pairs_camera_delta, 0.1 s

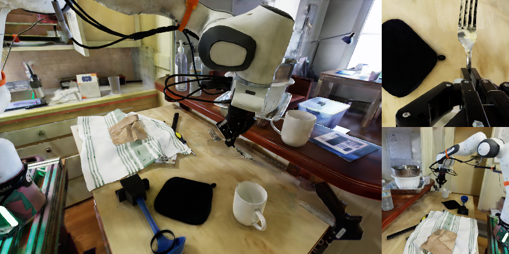R 119 44 567, -12 76 64, 89 -21 41, 8. Camera 483, 3 -88 -47

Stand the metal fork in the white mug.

position x=+12 y=-5 z=-44 rotation rx=-11.1 ry=+2.7 rz=-3.6 grip=-7
